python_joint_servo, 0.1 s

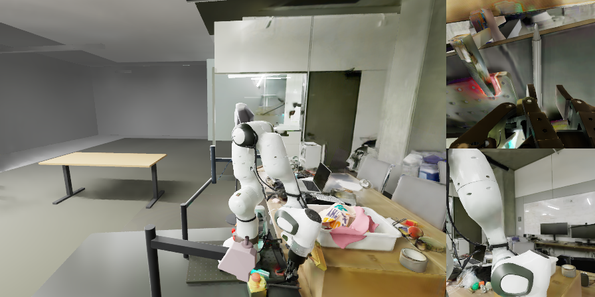R joints -35 -9 -12 -173 -4 150 150, 168 -170 163, -20 16 -97, -18 -98 -12, 23. Camera -115 -976 913, -1 98 -20, 100 1 0
arm.servo_j([-0.604, -0.165, -0.205, -3.017, -0.072, 2.610, 2.611])
arm.gripper.move(0.023)

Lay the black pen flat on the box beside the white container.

arm.servo_j([-0.601, -0.138, -0.223, -3.037, -0.043, 2.659, 2.562])
arm.gripper.move(0.024)
